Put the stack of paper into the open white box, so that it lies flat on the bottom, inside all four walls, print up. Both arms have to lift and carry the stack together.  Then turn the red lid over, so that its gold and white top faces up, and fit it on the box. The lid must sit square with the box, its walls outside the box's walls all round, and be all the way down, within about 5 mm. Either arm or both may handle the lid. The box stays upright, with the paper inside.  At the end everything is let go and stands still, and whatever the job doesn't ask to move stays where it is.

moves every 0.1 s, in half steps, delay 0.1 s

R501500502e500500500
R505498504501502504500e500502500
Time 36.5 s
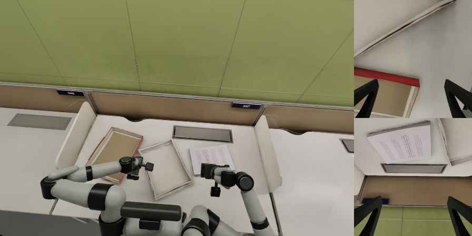C552 R549725344504583556400501507089e585716255 L445768356501600501492501400090e385681307

R514496510500506507500e499504503
R525488520502512511500e501508504
R534484526506518513500e501510504
R543480529508520516500e499514506
R551482534507522522500e500516507
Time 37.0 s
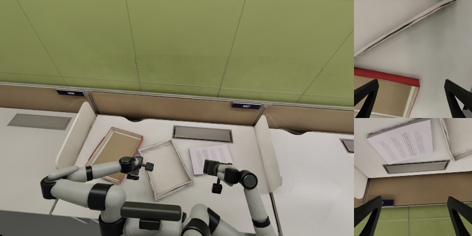C552 R554723348503583556401493515089e585717256 L445768356501600501492501400090e385681307

R557480540506524524500e502516513
R562482541506528527500e501516516
R568484542507530529500e500518519
R574488545506530532500e500522522
R574496547506530534500e500522526
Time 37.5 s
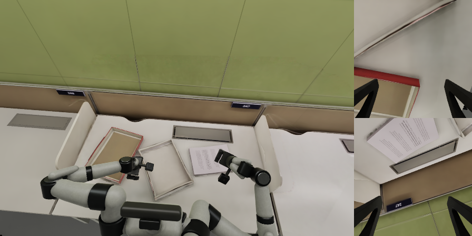C552 R570721359497581558413469538089e585722261 L445768356501600501492501400090e385681307

R573502550504532536500e500522529
R571512551502532537500e498522534
R569520555501530538500e497522540
R561530558499528539500e497522543
R552540562496528538500e496520548
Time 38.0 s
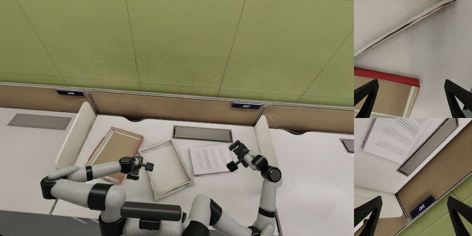C552 R585726371488580559437448558089e585726268 L445768356501600501492501400090e385681307

R537550564493526538500e493518552
R523560569491522537500e491516556
R506566572487520535500e490512561
R489570574483518533500e488508565
R468572576482512528500e484504567
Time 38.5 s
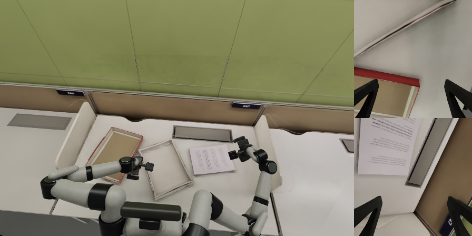C552 R591743387474582552468442575089e583730282 L445768356501600501492501400090e385681307

R453574574480510525500e484500570
R437574572478506521500e479496571
R423570569477502515500e479490574
R414566563477500508500e476484573
R408560553475498502500e474478570
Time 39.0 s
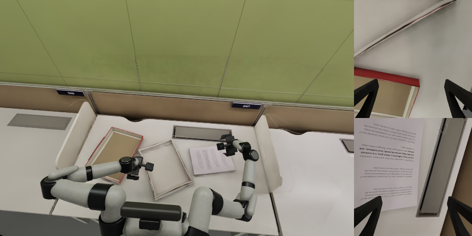C552 R576766403462586534482457589089e579729298 L445768356501600501492501400090e385681307

R409556543475496495500e473474568
R411552536476494489500e469470566
R417544530480492484500e468466564
R428538521481492479500e467462560
R440532515484490475500e467460555
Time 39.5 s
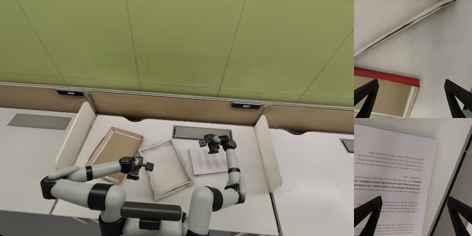C552 R555783409469595509474482595089e572723314 L445768356501600501492501400090e385681307

R455526512486490471500e464460552
R470520512489490469500e466458546
R482512512492490465500e467458541
R495504510495492463500e468458535
R505496511499492462500e471458528
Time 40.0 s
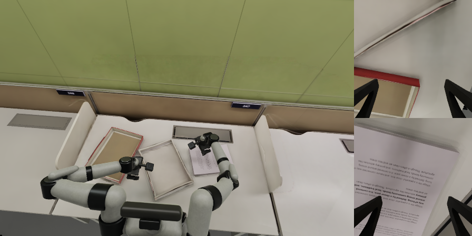C552 R547792408497600494464505593089e563713325 L445768356501600501492501400090e385681307

R517488515500492464500e473460525
R524482518503492465500e474464522
R526478519505492468500e474466519
R524476518505492471500e477470515
R525474520506496472500e478474514
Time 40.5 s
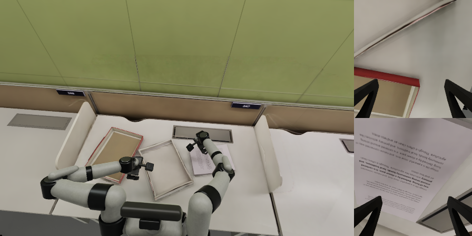C552 R554790410531595494461518590089e557704331 L445768356501600501492501400090e385681307

R522474519506496477500e480478510
R515480516505496482500e484484508
R513484513504496488500e489488505
R507490510503498493500e493492504
R500494507e497498502
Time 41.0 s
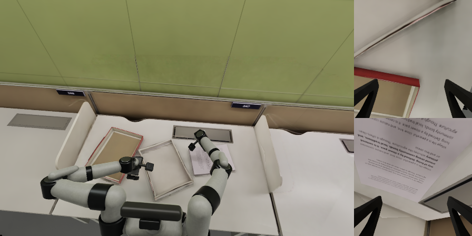C552 R559787412544590497462522590089e554700332 L445768356501600501492501400090e385681307

R497498507
R496498505
R495500503
R495500503
R495500503
R497500502
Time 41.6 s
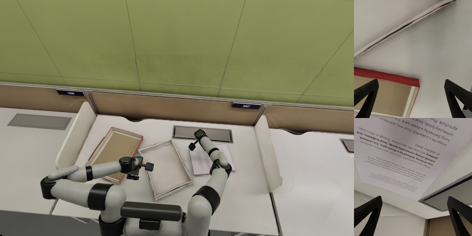C552 R559786413545589497462522590089e554700333 L445768356501600501492501400090e385681307

hold
hold
hold
R500526512 L500500500500500500477
R496552524 L500500500500500500477
R488578518 L500500500500500500487
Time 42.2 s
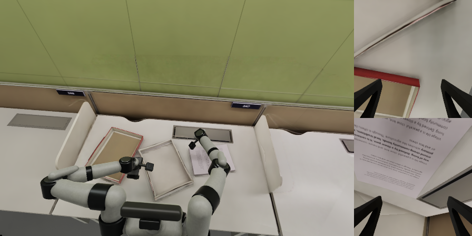C552 R560787416545589499463520591089e551701334 L445768356501600501492501400072e385681307

R476592506494494502500
R475578497495494503500 Le509478503
R476568489495496503500 Le512474504
R485556488 L502496503
R494544487 L506496506
